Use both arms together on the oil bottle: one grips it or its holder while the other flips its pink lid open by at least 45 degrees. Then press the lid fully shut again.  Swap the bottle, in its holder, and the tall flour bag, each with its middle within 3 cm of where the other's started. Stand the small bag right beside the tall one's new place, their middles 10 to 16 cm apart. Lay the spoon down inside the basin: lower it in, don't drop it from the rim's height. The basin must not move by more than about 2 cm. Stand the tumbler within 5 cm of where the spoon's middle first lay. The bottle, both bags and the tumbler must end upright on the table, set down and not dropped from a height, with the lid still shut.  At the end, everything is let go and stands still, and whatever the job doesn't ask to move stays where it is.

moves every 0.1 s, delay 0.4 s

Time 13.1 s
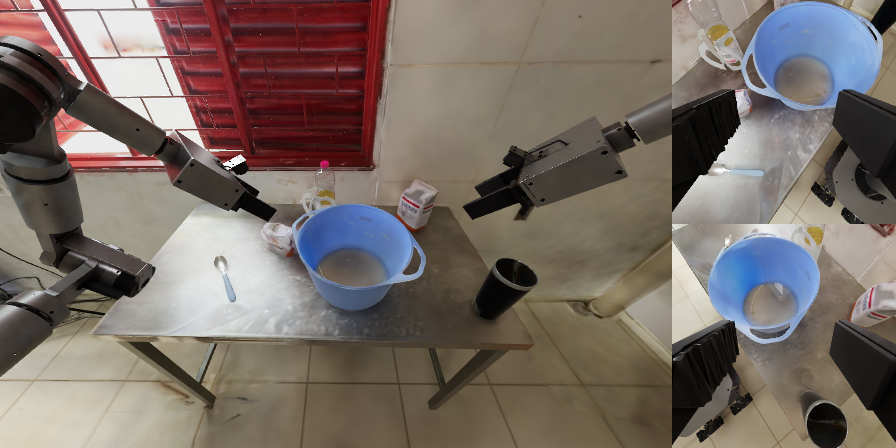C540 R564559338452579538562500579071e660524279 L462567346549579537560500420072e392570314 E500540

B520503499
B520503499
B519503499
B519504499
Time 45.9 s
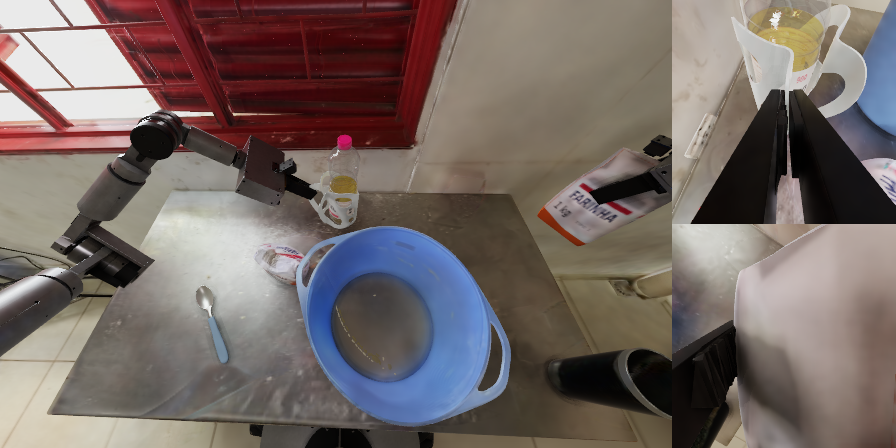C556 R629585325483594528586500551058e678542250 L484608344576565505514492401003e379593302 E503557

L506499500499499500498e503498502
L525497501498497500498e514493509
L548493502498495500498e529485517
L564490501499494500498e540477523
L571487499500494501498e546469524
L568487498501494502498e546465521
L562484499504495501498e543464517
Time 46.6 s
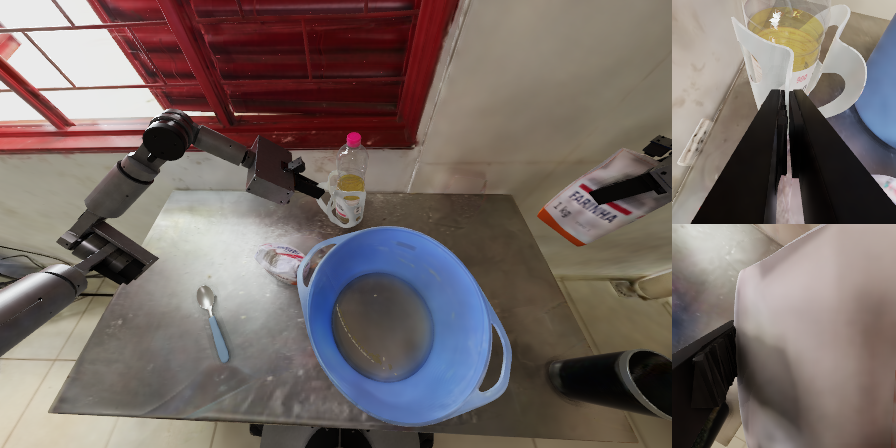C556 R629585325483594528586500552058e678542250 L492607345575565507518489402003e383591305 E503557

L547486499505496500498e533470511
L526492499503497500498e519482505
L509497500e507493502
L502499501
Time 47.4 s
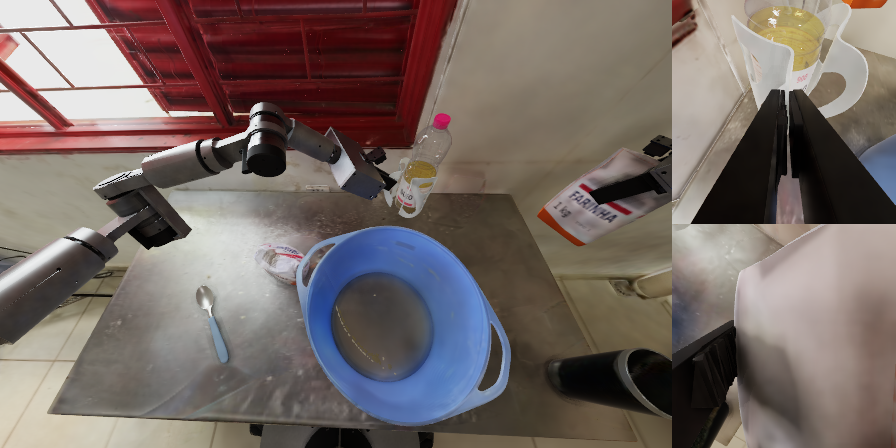C556 R629585325483594528586500552058e678542250 L531600344573565519531492405003e409572316 E503557

L523510492497499501498e520493499
L542519485494498502498e538486497
L556524482495496503498e552480493
L561523482498495503498e560475487
L561516486501494502498e562472481
L553507495504492501498e556473476
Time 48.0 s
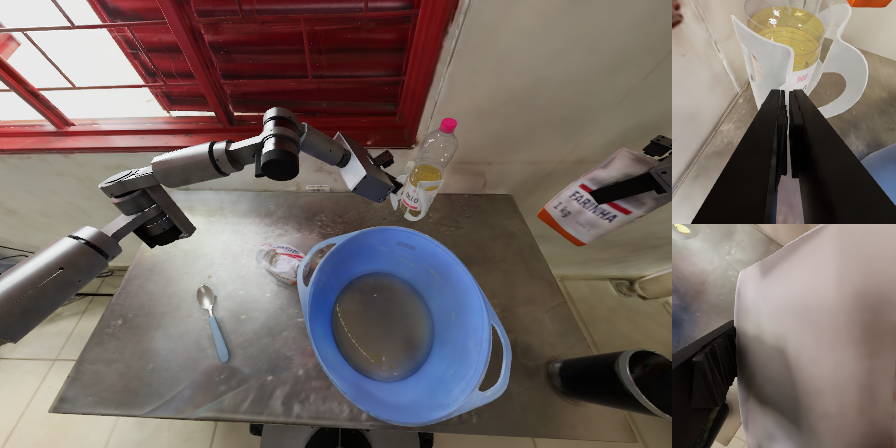C556 R629585325483594528586500552058e678542250 L537603342572567518533489406003e415570315 E503557

L547495497507494499498e549476474
L536491499507496498498e536482477
L522490500505497498498e521488485
L508495499e508495494
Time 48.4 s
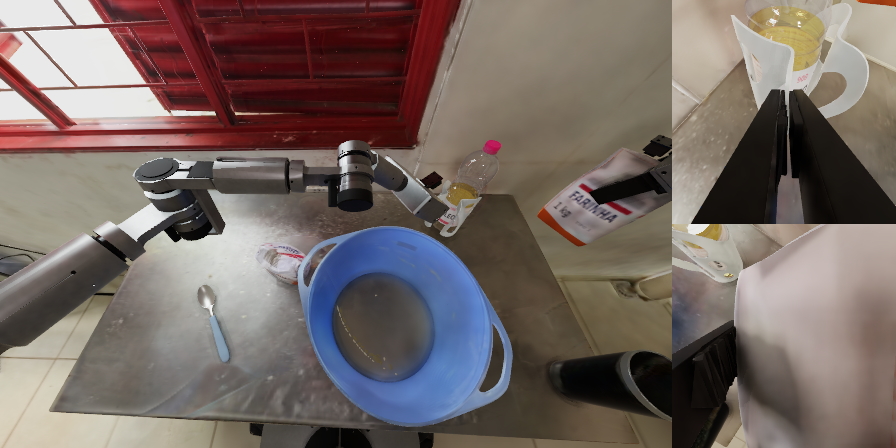C556 R629585325483594528586500552058e678542250 L562611336569569523542487410003e438561309 E503557

hold
hold
hold
hold
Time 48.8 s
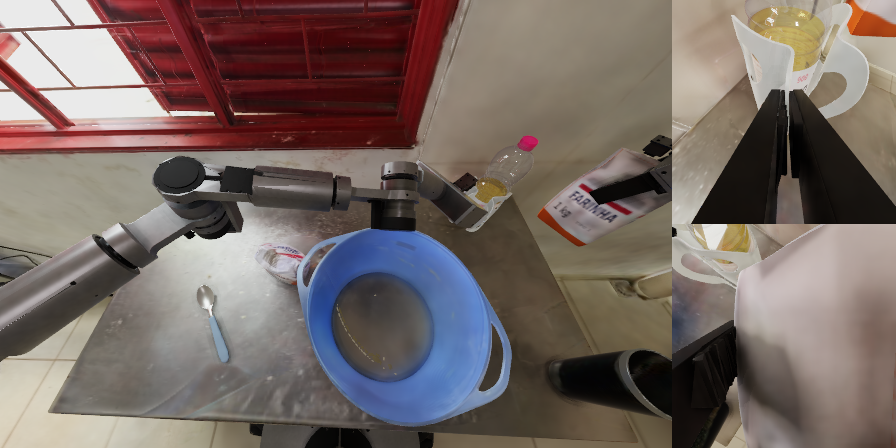C556 R629585325483594528586500552058e678542250 L576608335569565531547492412003e452554301 E503557

L500506501
L500512501
L500514500
L500514500
L500509500
L500506500
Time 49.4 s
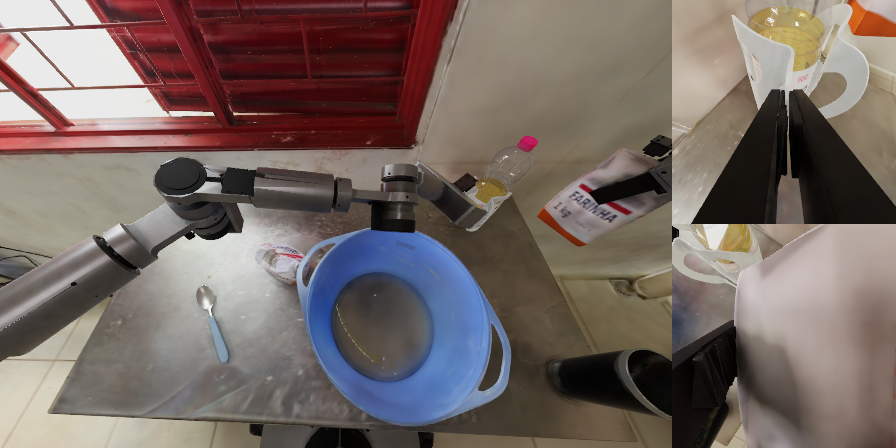C556 R629585325483594528586500552058e678542250 L575610336569565532547493412003e452555301 E503557

L500505500
L499506500
L500506500
L500506500e501497499
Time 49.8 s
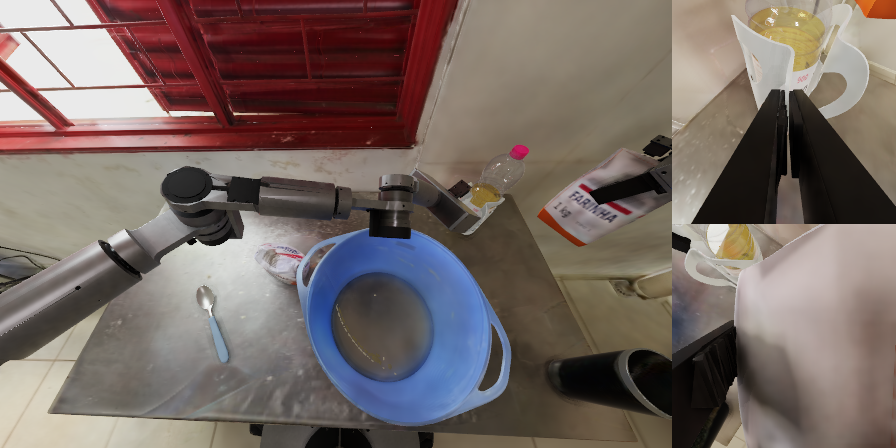C556 R629585325483594528586500552058e678542250 L575614336569565532547493412003e453557300 E503557

L500506500e501496500
L499504501
L499502500
L500501500499500500524
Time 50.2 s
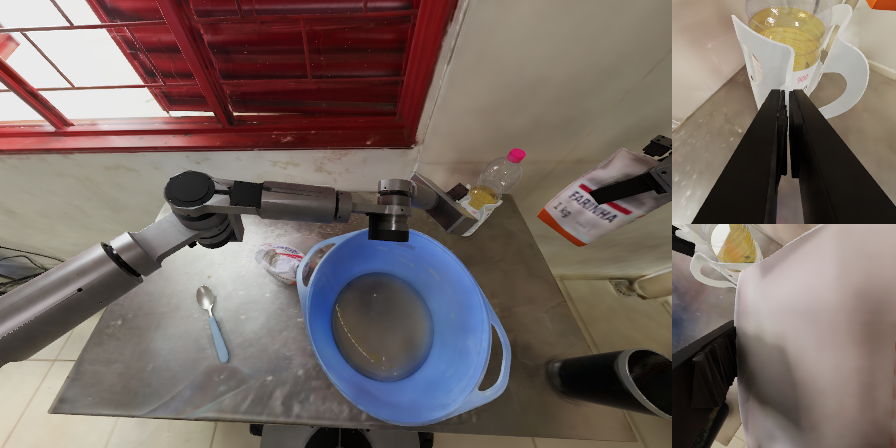C556 R629585325483594528586500552058e678542250 L575617336569565532547493412003e453559300 E503557

L500501500499500500524
L499501500500500500507
hold
hold
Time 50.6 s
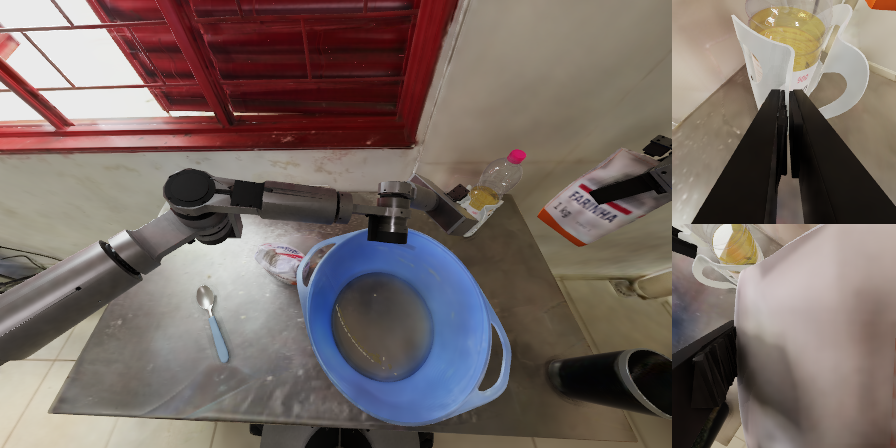C556 R629585325483594528586500552058e678542250 L576617336570564532547492412011e453558300 E503557

hold
L497495499
L494490497
L492489496
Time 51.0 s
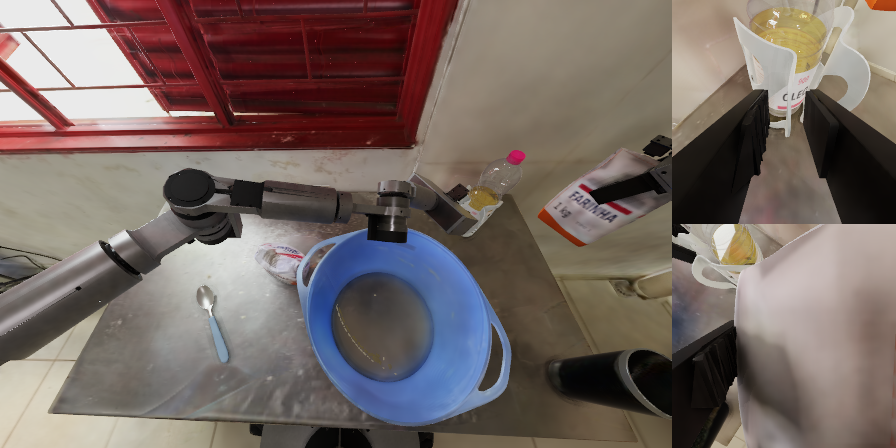C556 R629585325483594528586500552058e678542250 L576617336570564532547492412026e453557300 E503557

L492488497
L492488497
L492488497
L494490498
L494490498500500500540
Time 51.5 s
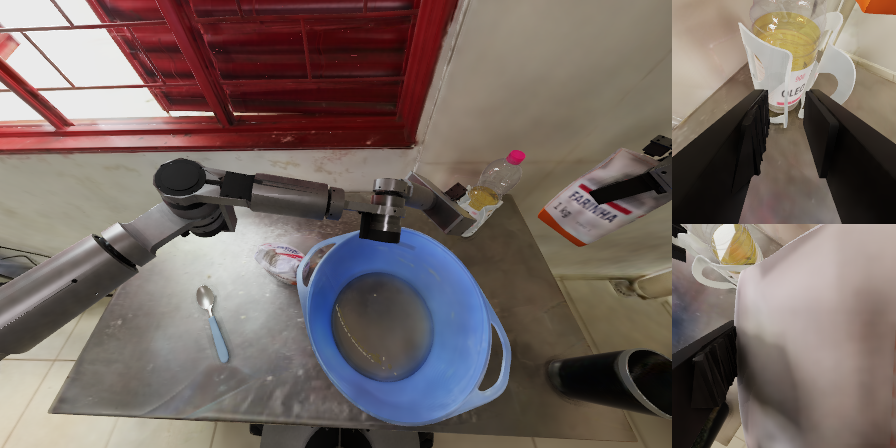C556 R629585325483594528586500552058e678542250 L573614335570564532547492412026e450556303 E503557

L493489497500500500540
L493488497500500500521
L493489497500500500506
L494491498
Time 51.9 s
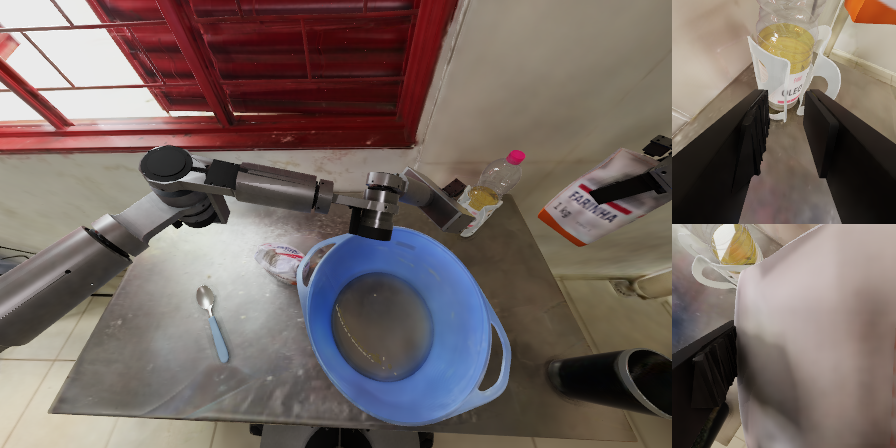C556 R629585325483594528586500552058e678542250 L570611333570564532547492412026e447553306 E503557

L497496500
hold
hold
hold
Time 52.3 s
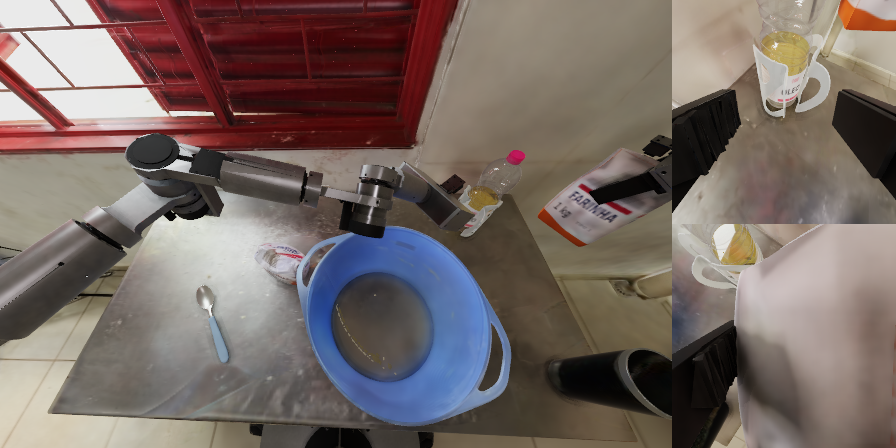C556 R629585325483594528586500552058e678542250 L567606332570565531547492412072e443551308 E503557

L498499502e499498501
L491497508497496500500e495493503
L481496516494491501500e490487506
L471494523492487501500e485481509
L461492528489483500500e479476511
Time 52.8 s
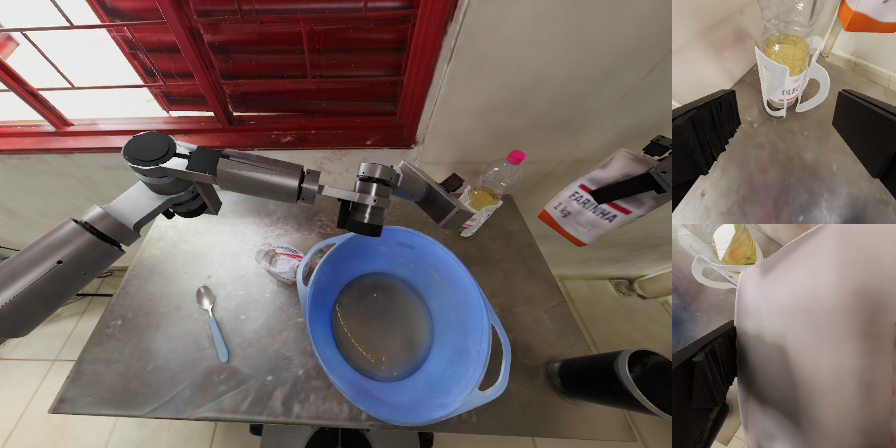C556 R629585325483594528586500552058e678542250 L566605332570565531547492412072e442550309 E503557

L452490531487480500500e474471511
L445489531486476500500e471468510
L436487530484473500500e466466508
L430487527483471500500e462465506
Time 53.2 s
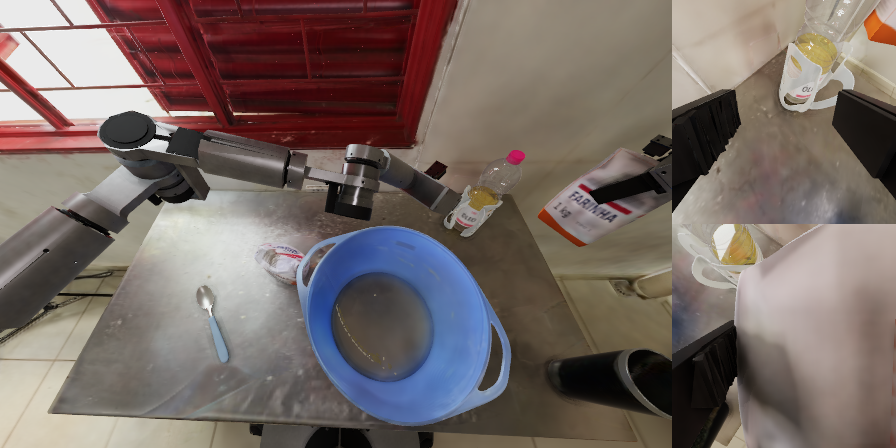C556 R629585325483594528586500552058e678542250 L557603339564569534560483422072e437544312 E503557

L426487522483469499500e459465503
L424487514482467498500e456467500
L422488507481466497500e454469496
L425489498482467497500e453472493
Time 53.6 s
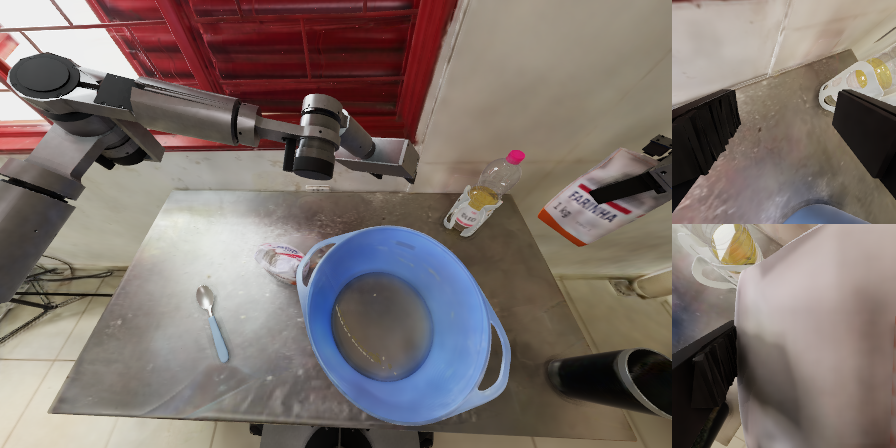C556 R629585325483594528586500552058e678542250 L531599352550578539584468457072e423530316 E503557

L431491490482468497500e456477491
L436493483482469497500e457480489
L443494478484472497500e460484488
L452496477485475497500e464489489
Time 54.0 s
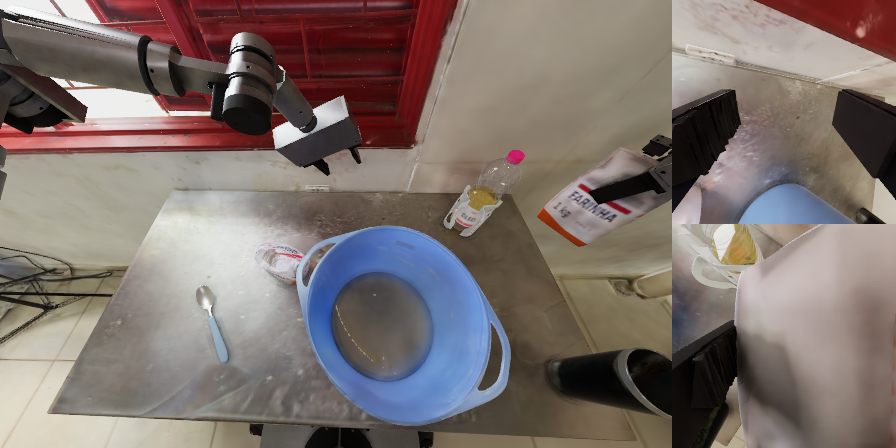C556 R629585325483594528586500552058e678542250 L499595356533588535591461513072e405517316 E503557

L461496476486479498500e470493490
L471497478489483498500e476495491
L480498483492488498500e482497493
L489499491496494499500e490499496
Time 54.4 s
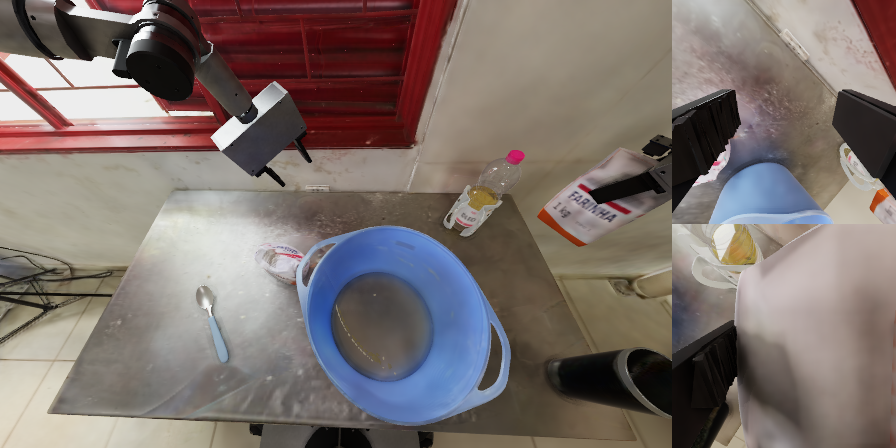C556 R629585325483594528586500552058e678542250 L472593348523595523572468561072e388509312 E503557

L496499497e497499499
hold
hold
hold
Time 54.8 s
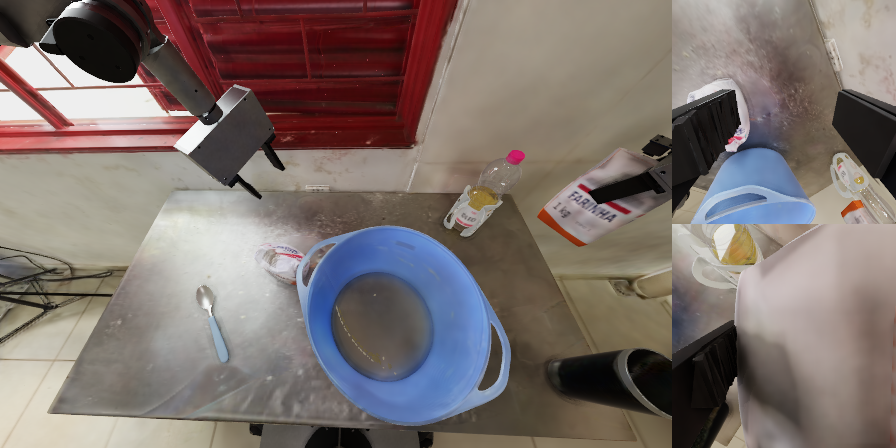C556 R629585325483594528586500552058e678542250 L461592340521597513556477580072e379507308 E503557

hold
R495494500e499497504
R484480501500501501490e496490512
R469463500501501502490e492482522
R457451496501500503490e487474529
R448441489501499503490e482466534
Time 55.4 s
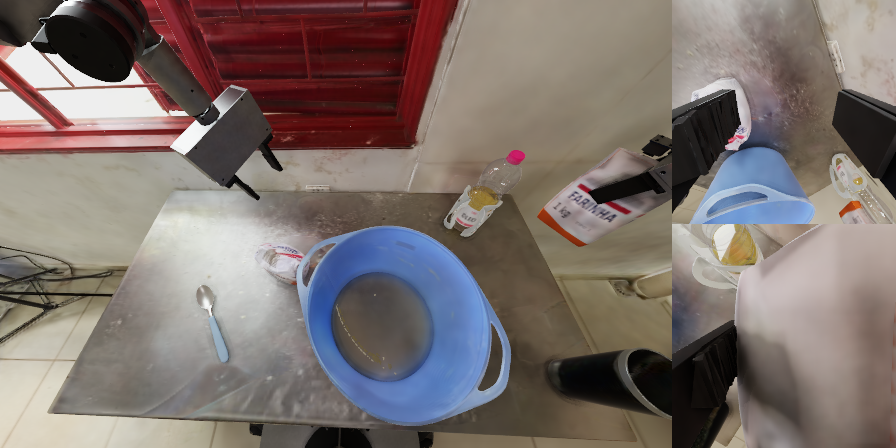C556 R628585325483594528586500552058e678541251 L460592339521597513555477580072e378507308 E503557

R444438480e476461534
R445440471e471457532
R451446464500498499490e469458526
R459456463500498497490e468460521
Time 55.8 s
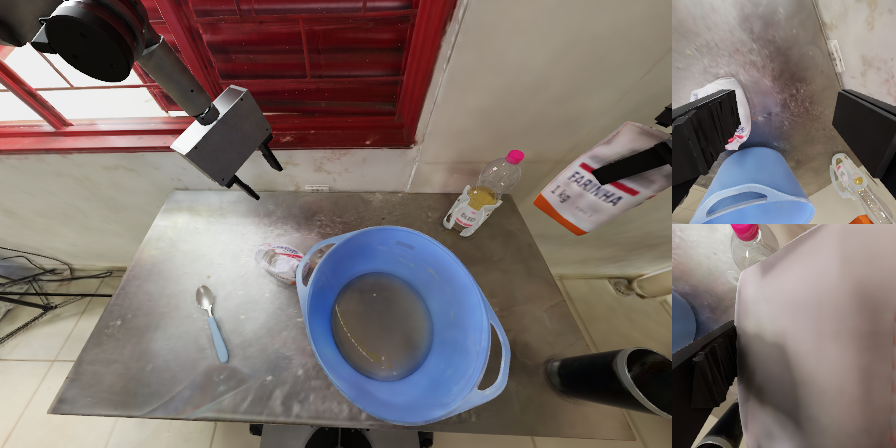C556 R617572324480594529586503550058e675535259 L460592339521597513555477580072e378507308 E503557

R468465465501498497490e471466515
R478475471501498497490e477474509
R488486482e486484504
R496495494e495494501
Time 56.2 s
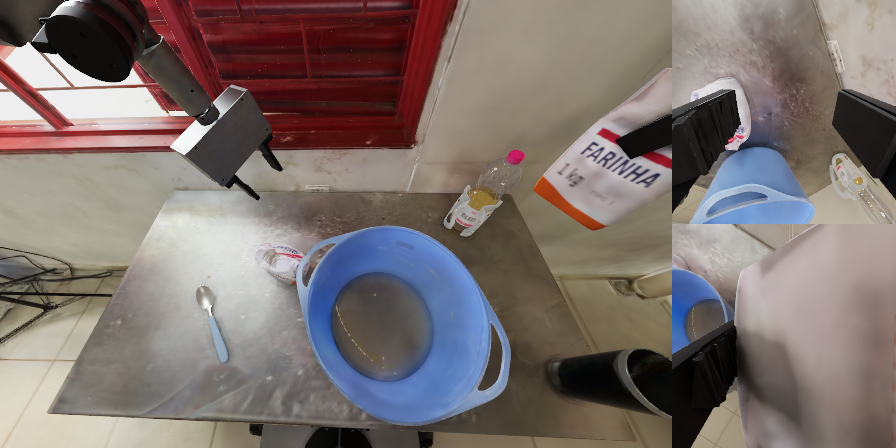C556 R592545310480594528586503551058e662516273 L460592339521597513555477580072e378507308 E503557

hold
hold
hold
hold
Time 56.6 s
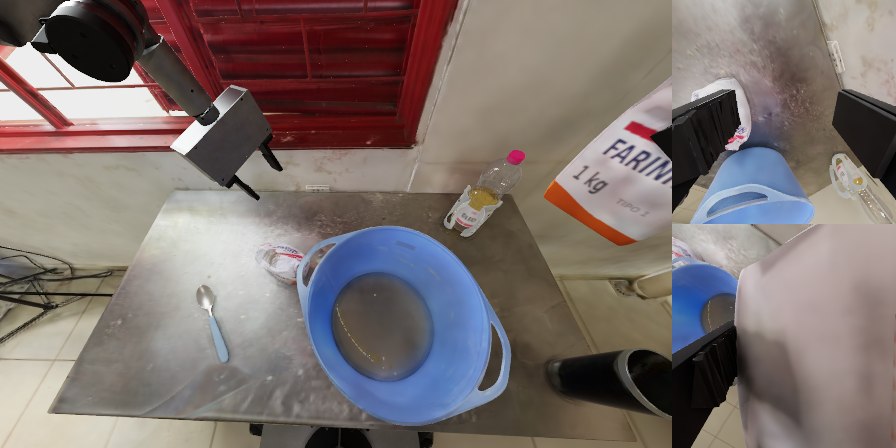C556 R584536300483594528585500553058e654506277 L460592339521597513555477580072e378507308 E503557

R494500505e495497503
R478501520500501500490e483493513
R457506540500503501490e466491526
R437516556e450494537
R422533565500502500490e436502545
R410553568e425516548
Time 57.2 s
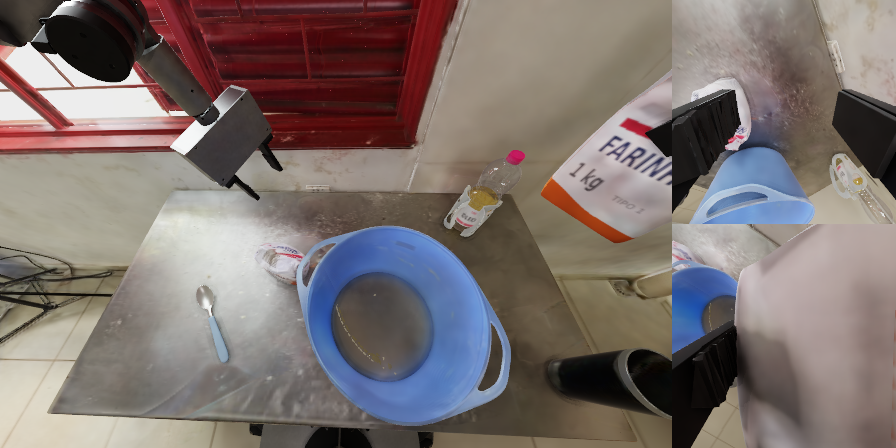C556 R582536302482594529586500551058e651506279 L460592339521597513555477580072e378507308 E503557

R407573561e419531545
R407591552e416546539
R416601534499498497490e422555527
R425603518498497497490e429559516
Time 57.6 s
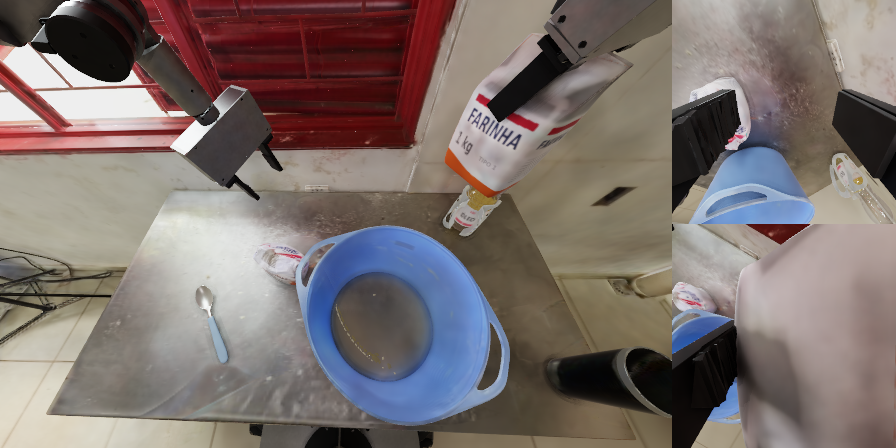C556 R558542324481593531587502548058e634504291 L460592339521597513555477580072e378507308 E503557

R440593503498497498490e443555506
R457573495499497499490e459544500
R476545494e476527498
R492516496e490509498
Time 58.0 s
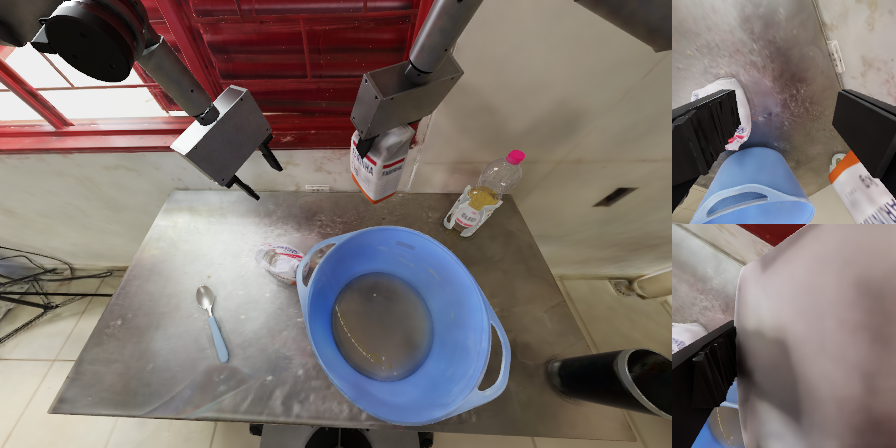C556 R515582349482594531587500549058e597524308 L460592339521597513555477580072e378507308 E503557

R499502499
hold
hold
hold
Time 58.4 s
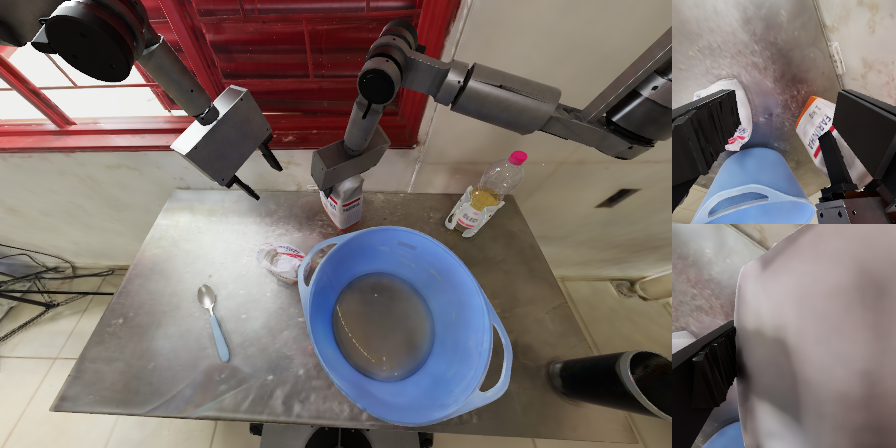C557 R495607350483594529586500552058e577539310 L455592341521597513555477580072e373507310 E503557

R500506500
R500512500
R501514500
R501513500
R500510500
R500507500
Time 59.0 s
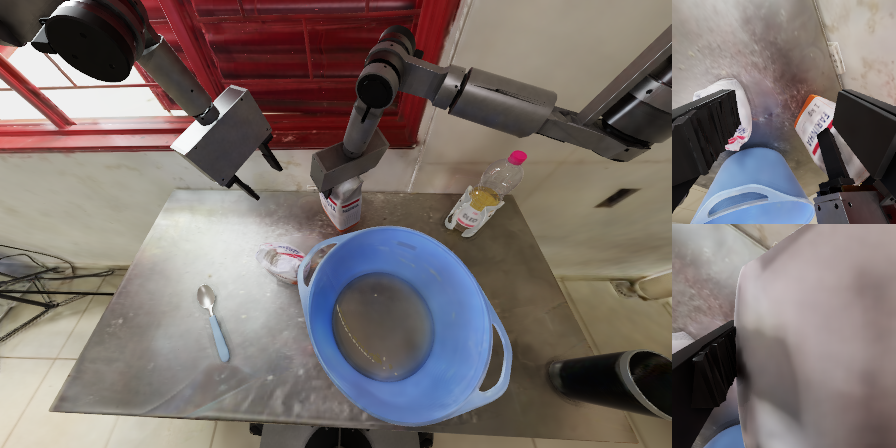C557 R495608350483594529586500552058e576540310 L455592341521597513555477580072e373507310 E503557

R501506500
R501506500
R501504500
R500502499
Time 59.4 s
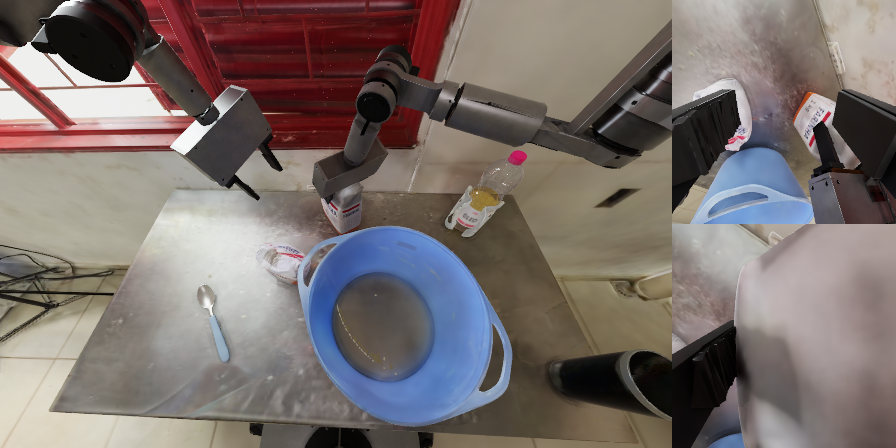C557 R495614350483594529586500551058e577542310 L455592341521597513555477580072e373507310 E503557

R500501500500500499515
R501501500500500499515
R501501500500500500508
R500500500
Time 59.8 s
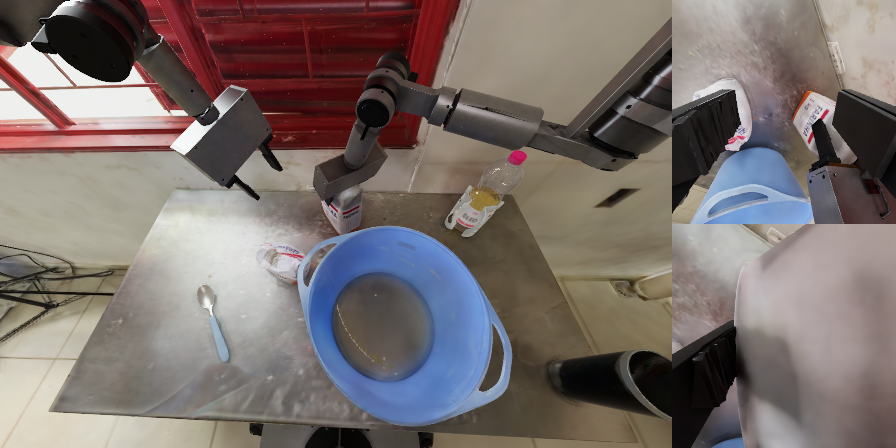C556 R500616349483594529586500552058e582544309 L460592339521597513555477580072e378507308 E503557

hold
hold
R501494500
R501488500
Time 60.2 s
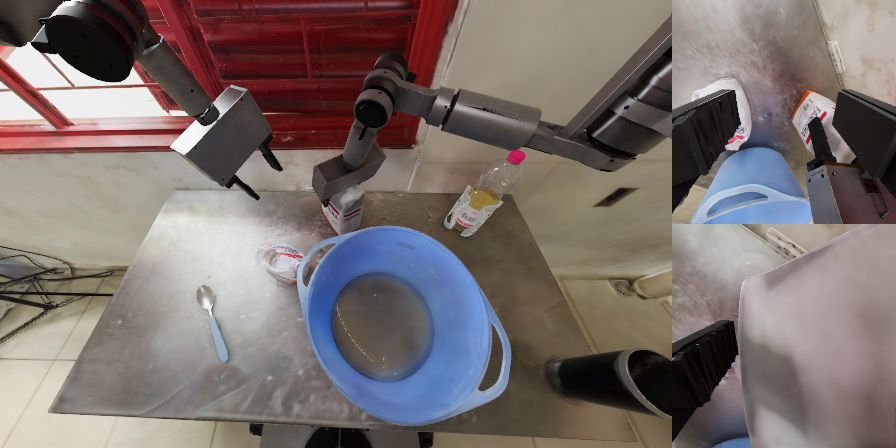C556 R499616349483594529586500552073e581544309 L460592339521597513555477580072e378507308 E503557

R501486501
R500485501
R500485501
R500485500
R500485500
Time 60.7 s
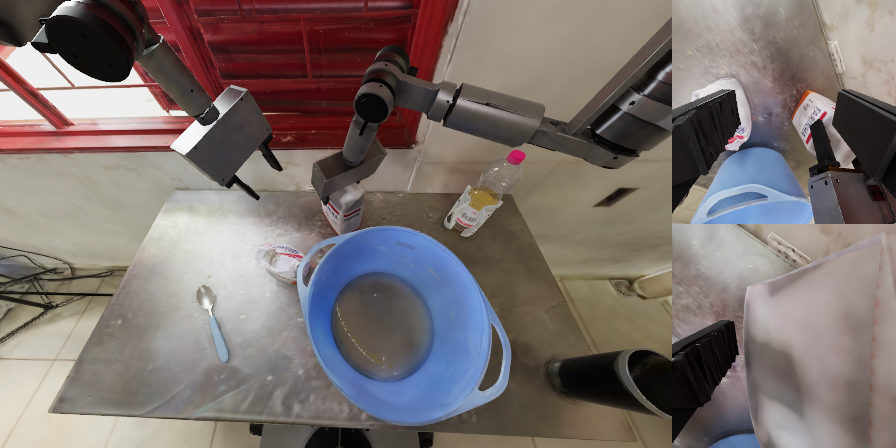C556 R499614349483594530586499552072e581543309 L460592339521597513555477580072e378507308 E503557

R500488501
R500488501
R501487501
R500485500
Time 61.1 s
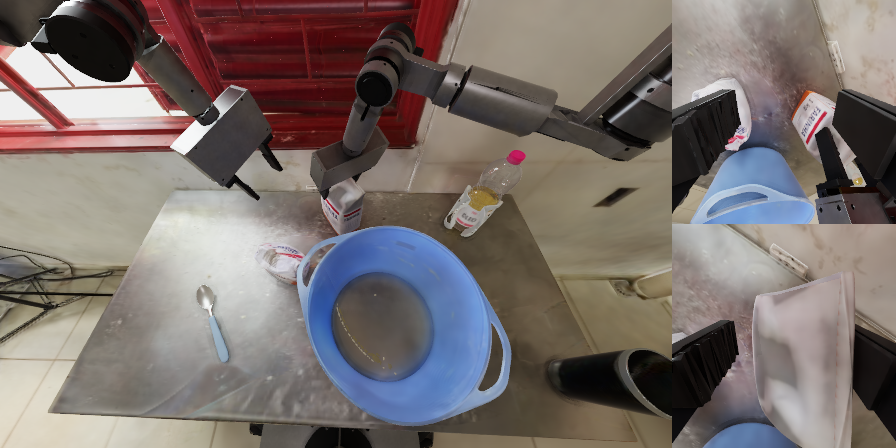C556 R499607349483594530585499552072e581540309 L460592339521597513555477580072e378507308 E503557

R500485500
R500485501
R500485501
R500485501
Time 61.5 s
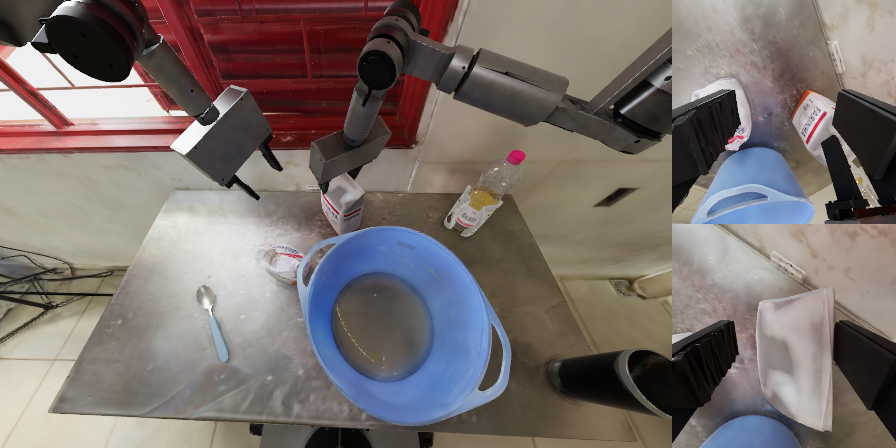C556 R499602349483594530585499552072e581537308 L460592339521597513555477580072e378507308 E503557

R500488500
R500494500
hold
hold
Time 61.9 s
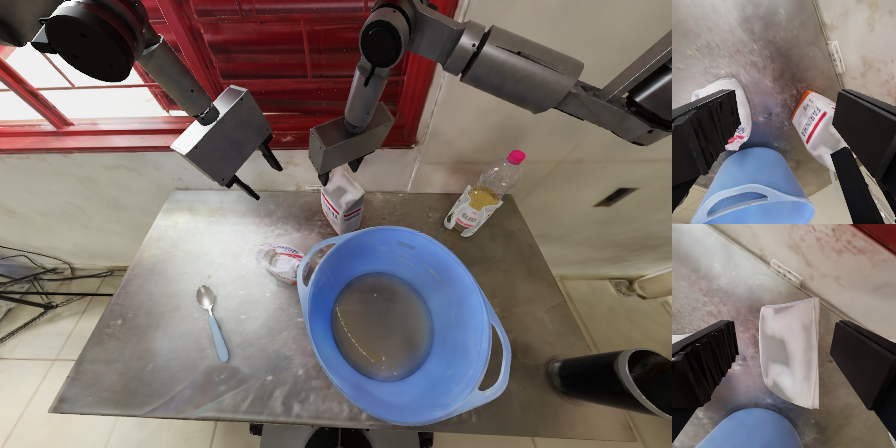C556 R500596349483594530585499552072e581534308 L460592339521597513555477580072e378507308 E503557

hold
R505496502e505498501
R518488506501500501500e520493503
R535477509502500502500e540487505
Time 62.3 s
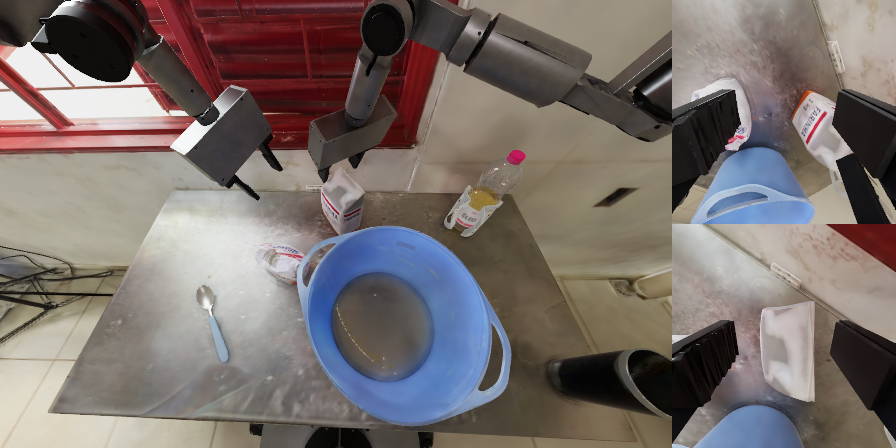C556 R500594349483594530586499552072e582532308 L460592339521597513555477580072e378507308 E503557

R550471509503499503500e556484503
R561469505503499503500e567483499
R565472498503500502500e569484492
R565476491e568487486
R558483487501500501500e560491483
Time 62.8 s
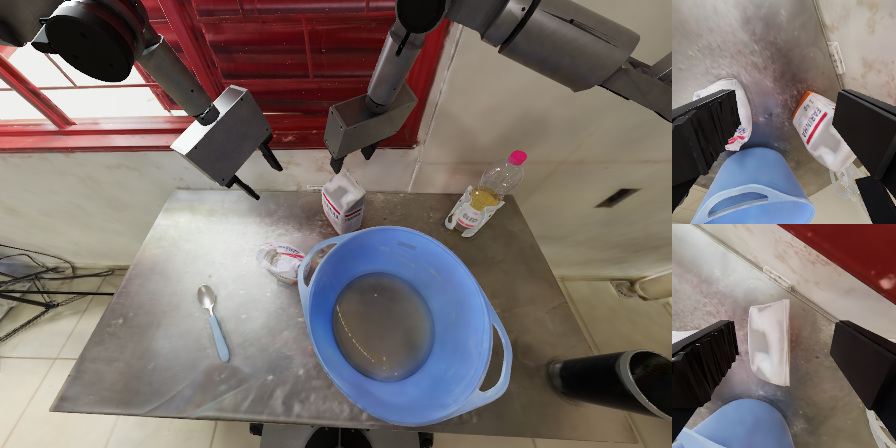C557 R503588353481593531585500552072e584529310 L456592341521597513555477580072e373507310 E503557

R545489486501499501500e548495483
R528494491e530498488
R511498497e512499495
R502500500
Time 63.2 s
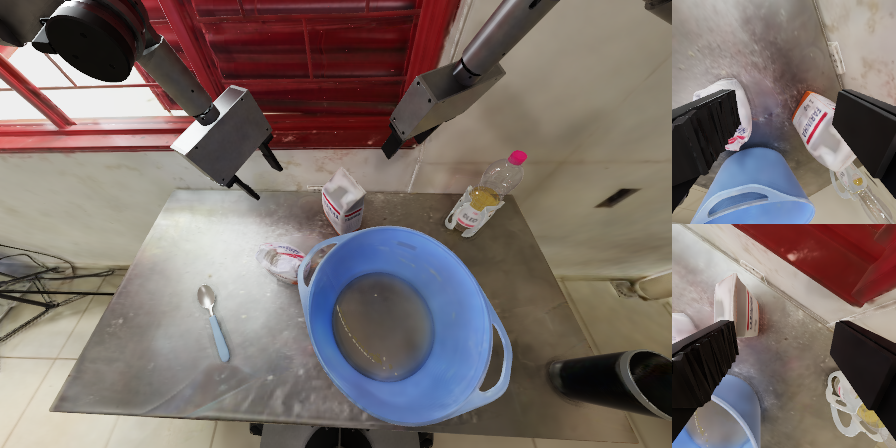C556 R536577349478591534584501554072e619523306 L460592339521597513555477580072e378507308 E503557

hold
hold
hold
R504499501e504500498
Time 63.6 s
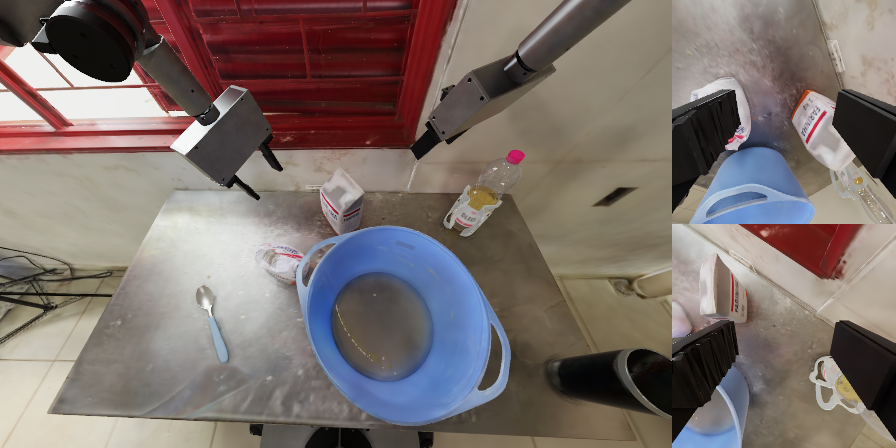C556 R547575346477591534584501554072e631522301 L460592339521597513555477580072e378507308 E503557

R515496505501500500500e511499495
R529493509502501499500e521499490
R543491511503501498500e529499484
R557489511503501498500e538500477
R567489509503502498500e543502471
R575490505503502498500e547506464
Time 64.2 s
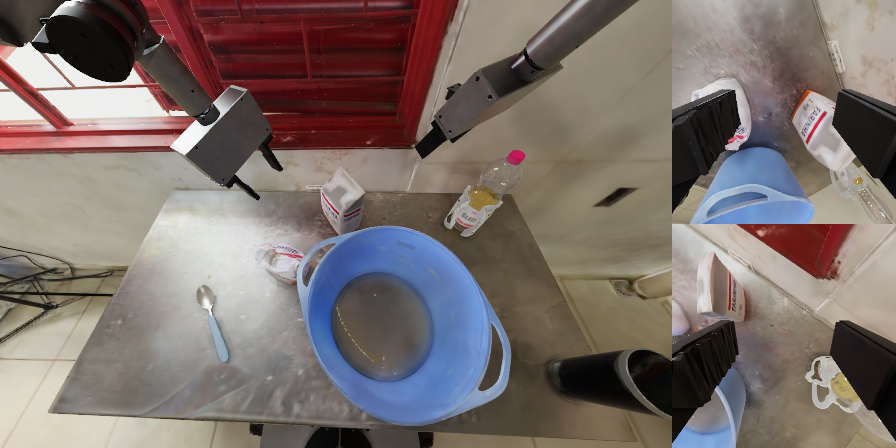C556 R551574347477591535584500554072e634522300 L460592339521597513555477580072e378507308 E503557

R581492498503502498500e548510457
R583496491502502499500e548515451
R583501484e545521445
R578506476501501502500e539526442
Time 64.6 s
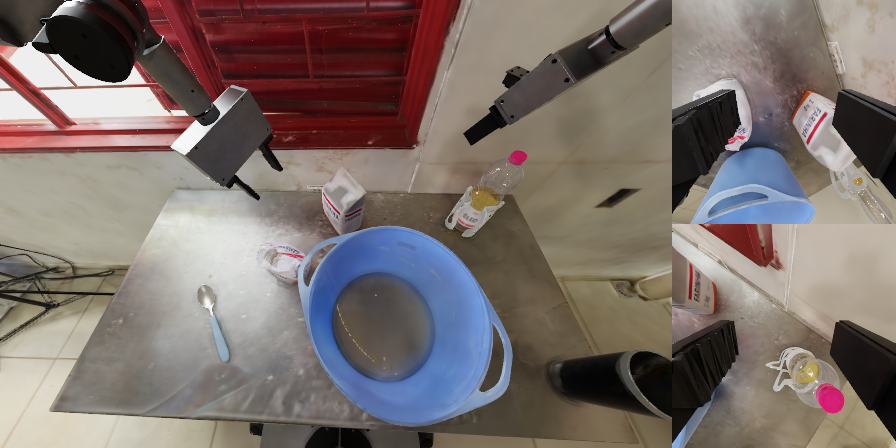C556 R576570351481590539584495553072e650523289 L460592339521597513555477580072e378507308 E503557

R573511469501501503500e535533438
R564517464501500504500e526536438
R554522461501499505500e518540439
R544525459501499506500e511541442
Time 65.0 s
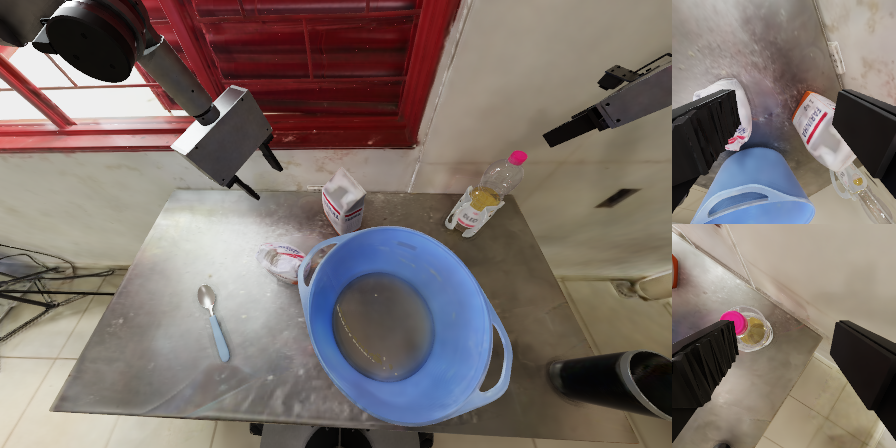C556 R611569346483589541585492553072e669530268 L460592339521597513555477580072e378507308 E503557

R533526460501498507500e504541447
R523526463501498506500e498538454
R515524466502498506500e494536459
R509522471502497506500e491532465
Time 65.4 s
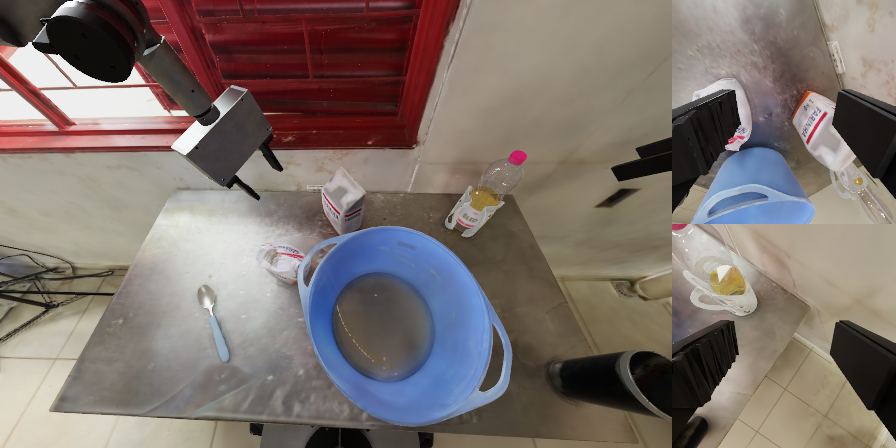C556 R637577330477588542584496554072e679545242 L460592339521597513555477580072e378507308 E503557

R505518477502498506500e491526473
R502513484501499504500e492518481
R500507491e495510490
R500502497e498504496
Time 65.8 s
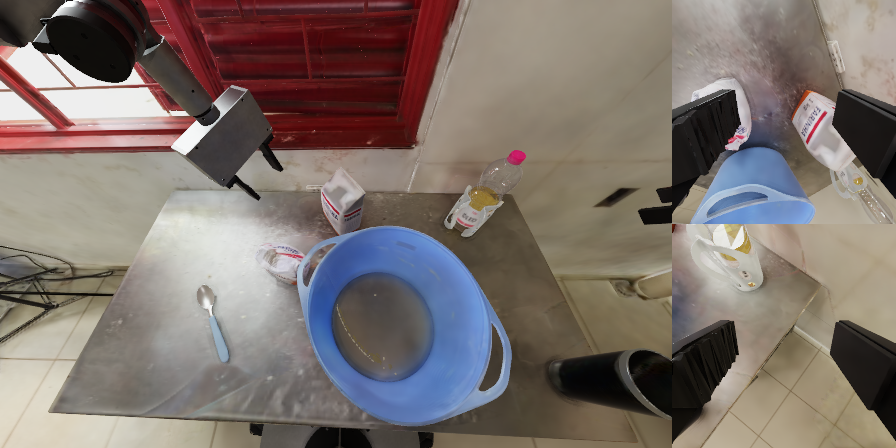C556 R645587316469585543582501557072e679559225 L460592339521597513555477580072e378507308 E503557

hold
hold
hold
hold
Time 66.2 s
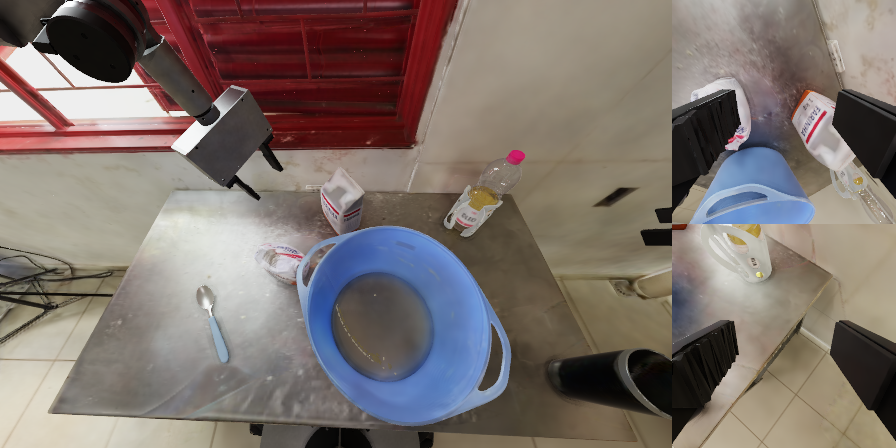C556 R647593308463582543580505559072e676568216 L460592339521597513555477580072e378507308 E503557

B497504498
B493507497
B489510495
B486512495
B485513495
B485513494
B485513494
B485512494
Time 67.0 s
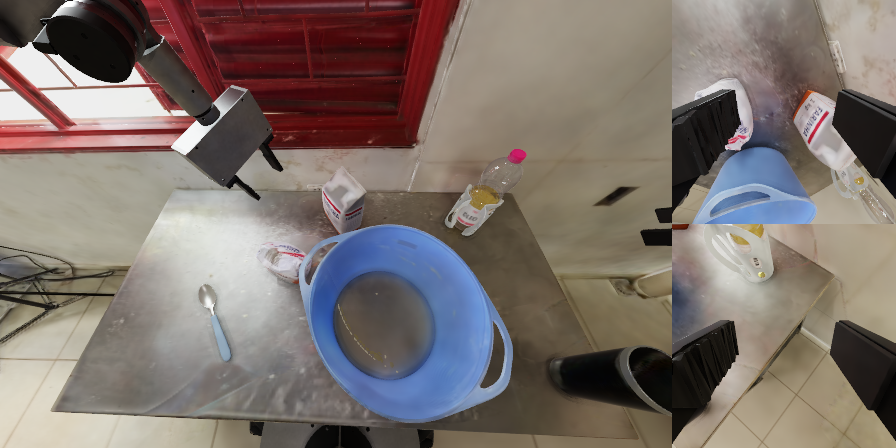C556 R647593308463582543580505560072e676568216 L460592339521597513555477580072e378507308 E503557

B485512494
B485512494
B485512494
B485512494
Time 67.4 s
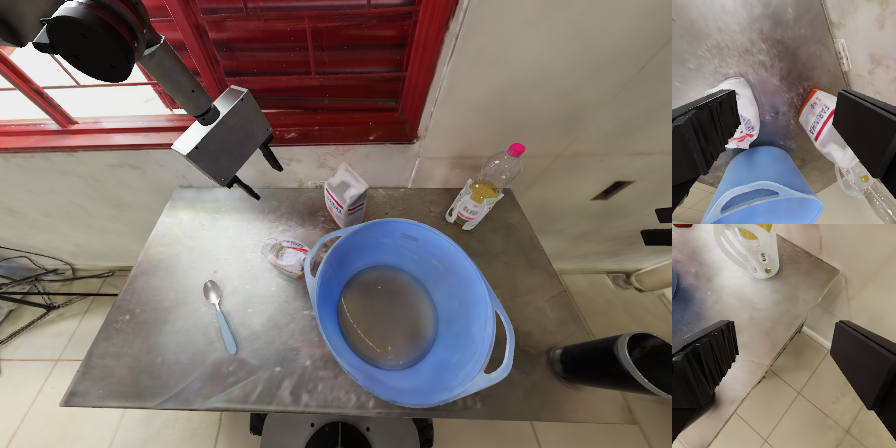C557 R648594307463582543581505559072e676569215 L462594339521597513556477580072e379509309 E503557

B484512494
B484512494
B484513494
B485513494
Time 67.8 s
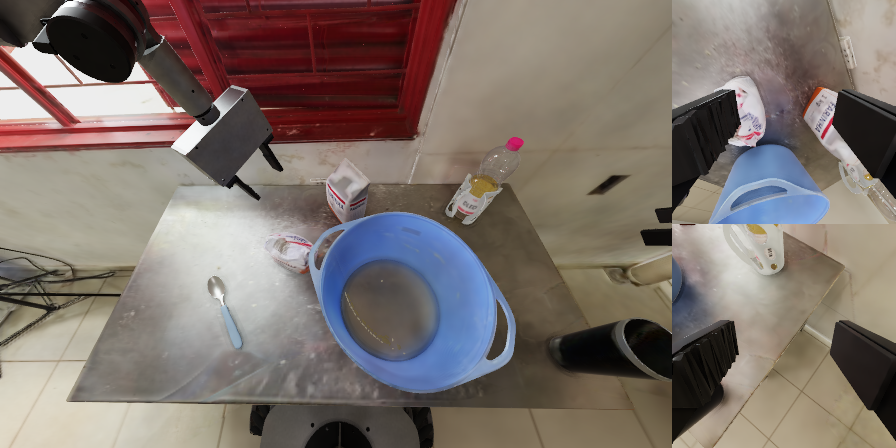C557 R645592305463582543580505560072e674567213 L459592336521597513555477580072e376507305 E503557

B485513494
B485512494
B485512495
B485512494
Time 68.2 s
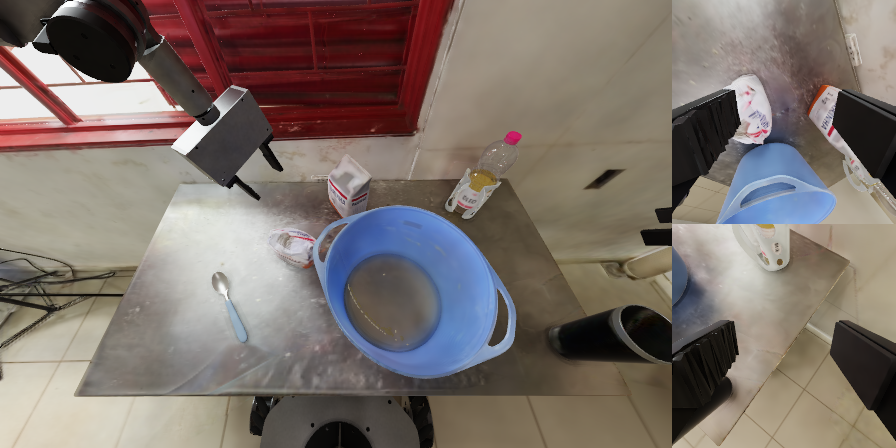C557 R646592306463582543581505559072e674567214 L460591339521597513556477580072e377506309 E503557

B485512494
B485512494
B485512494
B485512494
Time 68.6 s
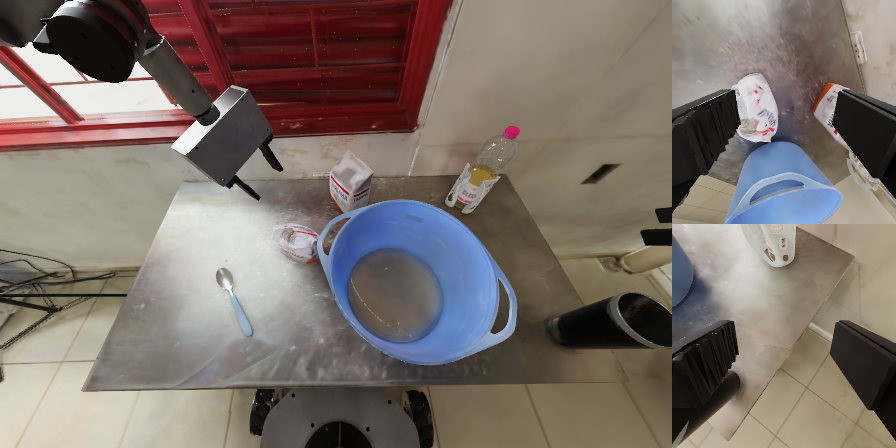C557 R646592309463582543580505560072e676567217 L460591339521597513554477581072e378506307 E503557

B484512494
B484513494
B484513494
B485513494
